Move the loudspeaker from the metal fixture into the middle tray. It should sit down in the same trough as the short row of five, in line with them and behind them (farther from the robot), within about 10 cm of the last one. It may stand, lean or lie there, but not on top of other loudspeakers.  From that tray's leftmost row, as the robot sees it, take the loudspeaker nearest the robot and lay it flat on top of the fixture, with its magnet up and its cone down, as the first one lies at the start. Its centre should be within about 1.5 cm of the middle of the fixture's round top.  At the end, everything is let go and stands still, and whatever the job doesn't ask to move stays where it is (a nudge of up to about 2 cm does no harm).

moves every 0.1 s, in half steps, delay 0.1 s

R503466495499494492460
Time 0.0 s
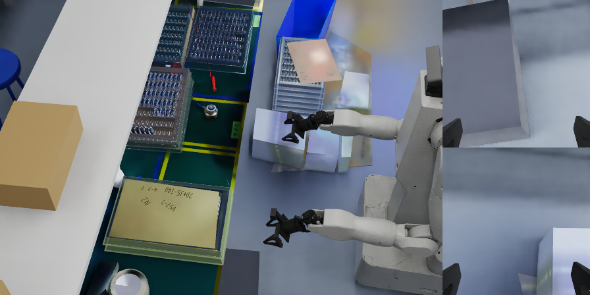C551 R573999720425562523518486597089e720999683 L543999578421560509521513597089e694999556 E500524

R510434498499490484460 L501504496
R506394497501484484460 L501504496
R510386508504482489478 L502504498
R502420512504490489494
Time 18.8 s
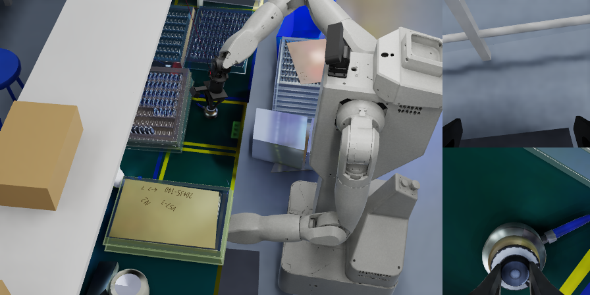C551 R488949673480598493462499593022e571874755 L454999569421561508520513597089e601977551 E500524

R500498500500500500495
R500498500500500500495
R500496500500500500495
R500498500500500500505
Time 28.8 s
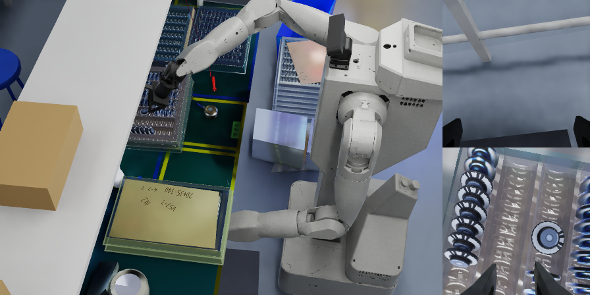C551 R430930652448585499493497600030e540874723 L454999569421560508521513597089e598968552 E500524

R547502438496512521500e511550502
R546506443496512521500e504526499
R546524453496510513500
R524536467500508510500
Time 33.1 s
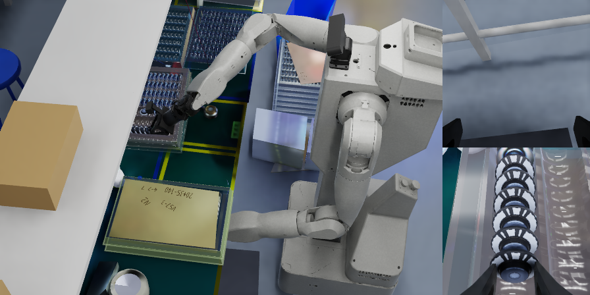C551 R431944637430571507509500600030e538889716 L454999569421561508521513597089e598968552 E500524

hold
R500498500500500500495
R500498500500500500495
R500496500500500500490
R500498500500500500490
R500498500500500500490
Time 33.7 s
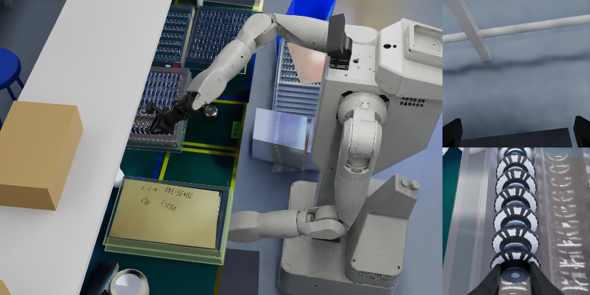C551 R431944637429571507509500600023e538889716 L454999569421561508521513597089e598968552 E500524

R498498500500500500495
R500498500500500500495
R500498500500500500495
R500496500500500500505
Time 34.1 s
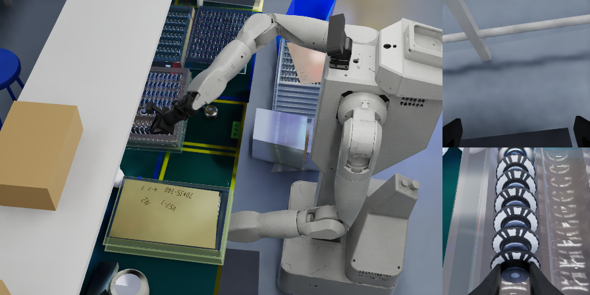C551 R431944637430571507509500600023e538889715 L454999569421561508521513597089e598968552 E500524

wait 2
R494488499
R486478501
R480462502
R472444503
R483418507500496500500
R504406509499494494500e504464520
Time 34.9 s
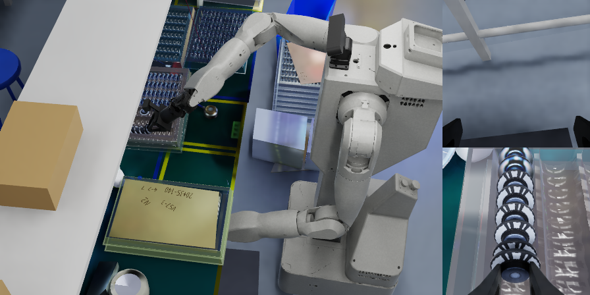C551 R428939638431572506508499600023e537886715 L454999569421561508521513597089e598968552 E500524

R533426522500490490500e518468541
R550456541502490487500
R561480554505490485500
R561490554505490483500
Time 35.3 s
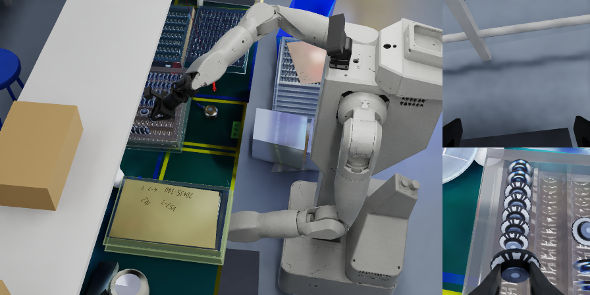C551 R435926640436577501500499600023e540880722 L454999569421561508521513597089e598968552 E500524

R560486548503488485500
R559482546502488487500
R542490537500494492500
R541492535500494492500
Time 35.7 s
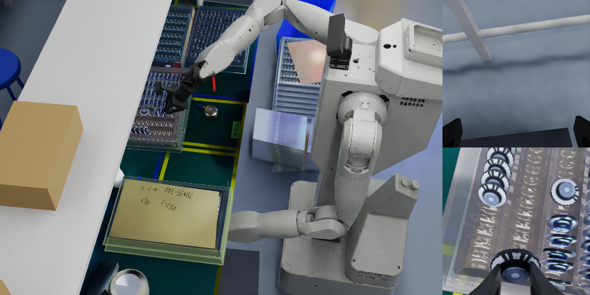C551 R447926648445584498492496600023e546876732 L454999569421561508521513597089e598968552 E500524

R552494537502490487500
R568492536501486484500
R542492537500494492500
R540492539502494491500e531462535
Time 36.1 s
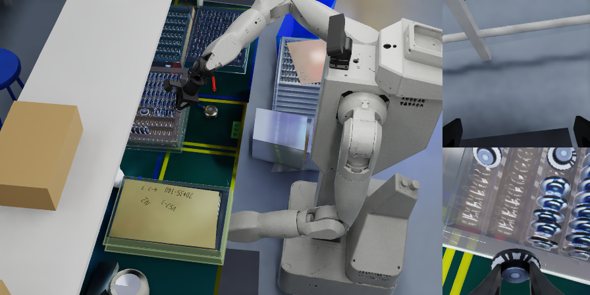C551 R458926653453588495484497599023e552873739 L454999569421561508521513597089e598968552 E500524

R552496539502490487500e535454536
R564484539501486486500
R535476534501494494500
R538488538502494491500
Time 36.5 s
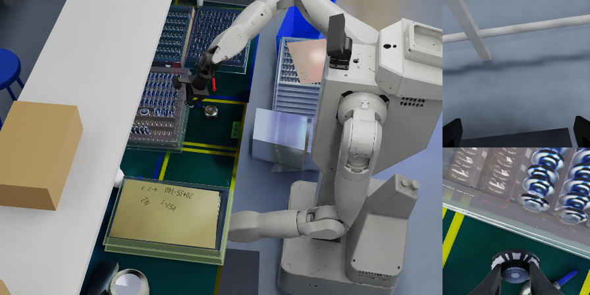C551 R468927660462592493476497597023e559868745 L454999569421561508521513597089e598968552 E500524

R552498539502490487500
R564502535501488486500e540466531
R555508543502492487500e540466531
R543502537502492491500
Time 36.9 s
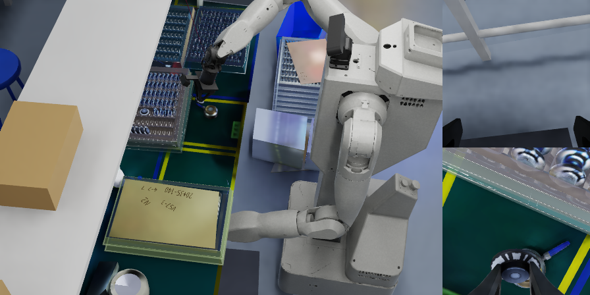C551 R479929666471595492469499595023e565865751 L454999569421561508521513597089e598968552 E500524

R533500526501494494500
R530514521500494492500
R523518516500494492500
R517514513501496494500
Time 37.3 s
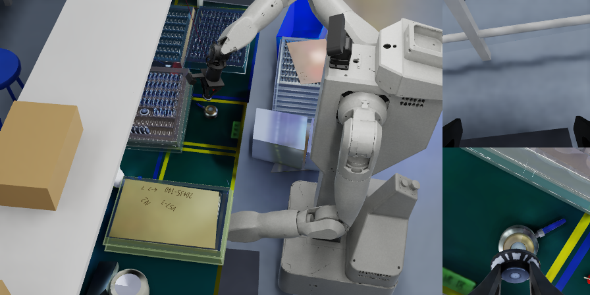C551 R485931671477597492465500594023e570863754 L454999569421561508521513597089e598968552 E500524

R512506512
R501490506500498502500
R505498505
R505504507
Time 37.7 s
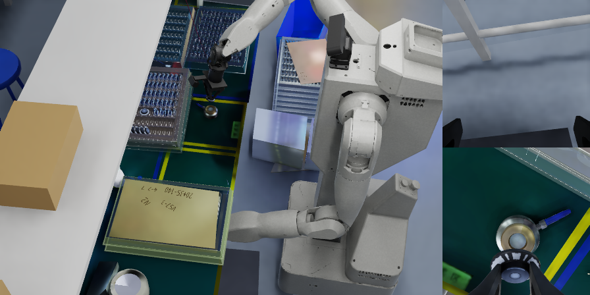C551 R488934672480598492463500593023e571861755 L454999569421561508521513597089e598968552 E500524

R507506507
R509508506500500498500
R509508506
R505502503
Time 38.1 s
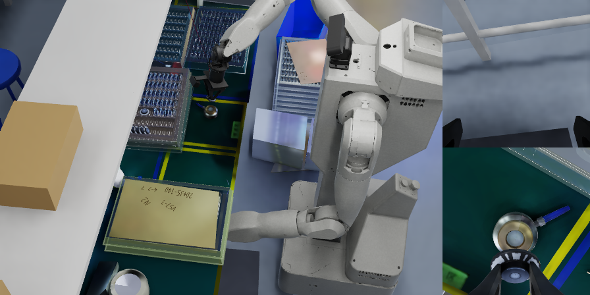C551 R489936673480598492463500593023e572861755 L454999569421561508521513597089e598968552 E500524

hold
hold
R500496502
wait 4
R498512498502500498500
R495524497505500493500
R497534494506498489500
R494530489504498489500
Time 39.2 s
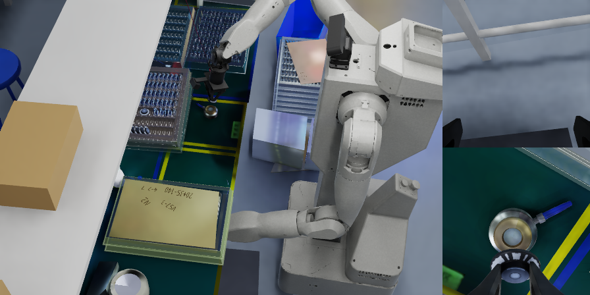C551 R490940674483598494463500593023e571861755 L454999569421560508521514597089e598968552 E500524

R494512491503498493500e477488484 L500494500e487460505
R497510494501498494500 L500492502
R498510498501498494500 L500496500
R497510496
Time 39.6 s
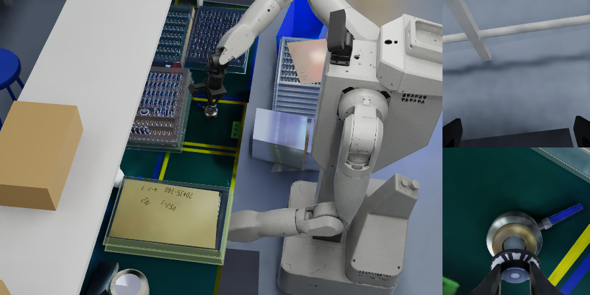C551 R489944673487599495463500593023e567861752 L454999569421560508521514597089e596964553 E500524

R499510496503500495500 Le493480505
R499504496
R497506496 L500504502
R498512498
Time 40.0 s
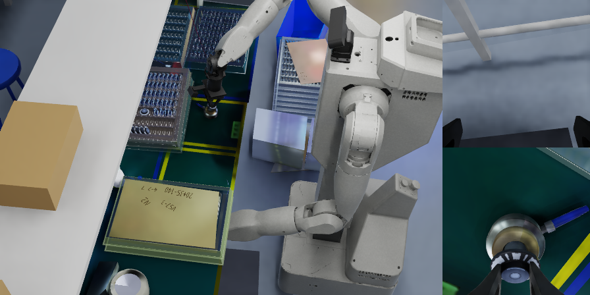C551 R489946673489599496463500593023e566861751 L454999569421561508520513597089e596961553 E500524

R498510500
R500506498
hold
R497498496
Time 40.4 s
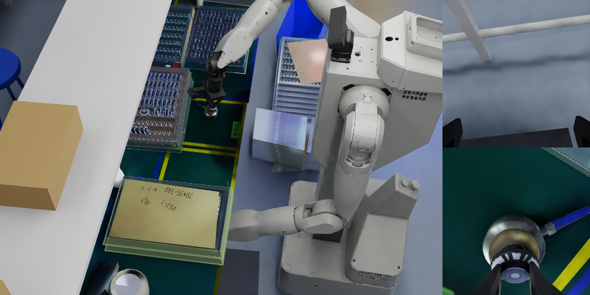C551 R489948673490599496463499593023e565862751 L454999569421561508520513597089e595961554 E500524

R497498496
R499498496 L500496500
L500496500
hold
L500496500
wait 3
R500498500500500500540
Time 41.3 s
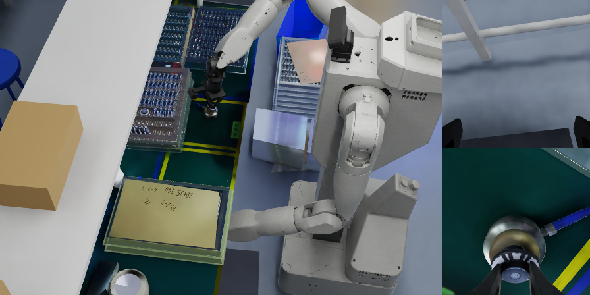C551 R489948673490599497462499593023e565862750 L454999569421561508520513597089e595961554 E500524

R500496500500500500540
R502496502500500500540
R501494504500500500536
R501494504500500500524
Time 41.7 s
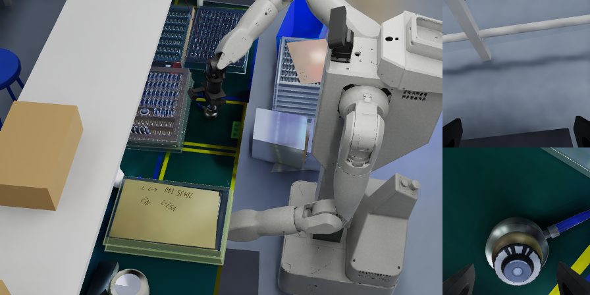C551 R489948673489599496463499593073e565862750 L454999569421561508520513597089e595961554 E500524

R500494502500500500510
R500496500
R498496500
R498496500
R502482500
R502468500
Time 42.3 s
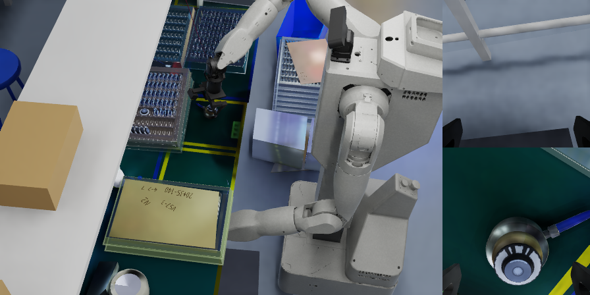C551 R489948673490599496463500593089e565861750 L454999569421561508520513597089e595961554 E500524

R502450500498500509500
R504440501494498513500
R514432501493500518500e551506533
R521430502493500518500e558512536
